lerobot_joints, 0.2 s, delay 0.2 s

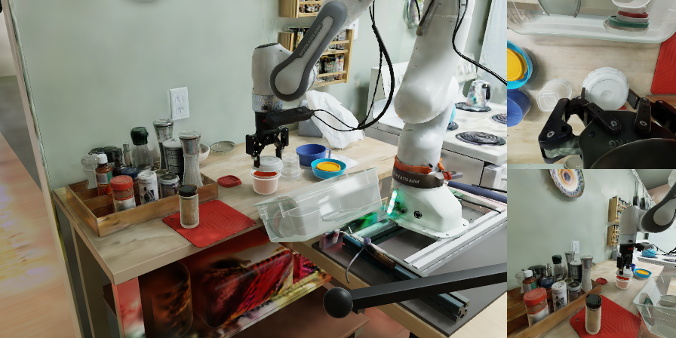R joints 17 -4 21 -152 3 147 34, 331 251 92, -2 -1 -100, -1 100 -1, 79. Camera -598 973 572, 75 -54 -39, -58 -81 0
{"j1.pos": 16.7, "j2.pos": -4.3, "j3.pos": 20.8, "j4.pos": -151.8, "j5.pos": 2.7, "j6.pos": 147.0, "j7.pos": 33.8, "grip.pos": 90}

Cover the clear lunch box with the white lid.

{"j1.pos": 16.5, "j2.pos": -1.6, "j3.pos": 21.2, "j4.pos": -152.2, "j5.pos": 0.7, "j6.pos": 151.1, "j7.pos": 36.8, "grip.pos": 44}
